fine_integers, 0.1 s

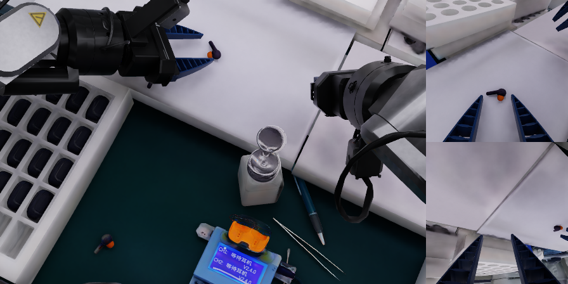R 542 -30 114, 44 29 -85, -52 86 3, 44. L 522 182 66, 59 -61 -52, -69 -72 6, 43. Camera 146 -20 861, 29 14 -95, 43 -90 0
54213,-3010,11369,-6883,25140,2321,4389,52239,18180,6626,22691,-8772,12342,4320

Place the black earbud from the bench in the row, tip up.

54208,-3017,11355,-6896,25150,2306,4476,53120,17399,5544,22652,-8746,12385,4404
